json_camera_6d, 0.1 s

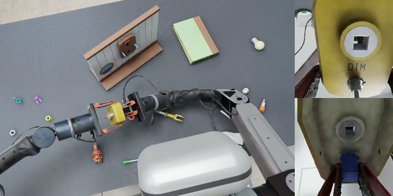R -87 47 809, -73 22 -65, 34 94 -6, 18. L -107 54 794, 88 -26 40, -31 -95 7, 72. Camera 1029, 0 -27 -96
{"right": {"position": [-0.087, 0.047, 0.809], "rotation": [-0.594, 0.265, 0.760, 0.339, 0.939, -0.063], "gripper": 0.018}, "left": {"position": [-0.107, 0.054, 0.794], "rotation": [-0.359, 0.182, 0.915, -0.311, -0.948, 0.067], "gripper": 0.072}}

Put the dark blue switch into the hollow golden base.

{"right": {"position": [-0.085, 0.046, 0.810], "rotation": [-0.588, 0.262, 0.765, 0.336, 0.940, -0.063], "gripper": 0.000}, "left": {"position": [-0.109, 0.051, 0.796], "rotation": [-0.363, 0.189, 0.912, -0.327, -0.943, 0.065], "gripper": 0.052}}
